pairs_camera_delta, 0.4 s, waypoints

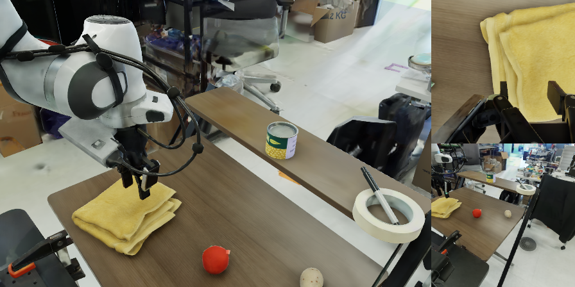R -162 91 817, 0 83 56, -74 -37 56, 50. Camera 638, 0 -83 -56

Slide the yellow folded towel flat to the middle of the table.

position x=+1 y=+41 z=+31 rotation rx=+0.2 ry=-0.3 rz=+0.5
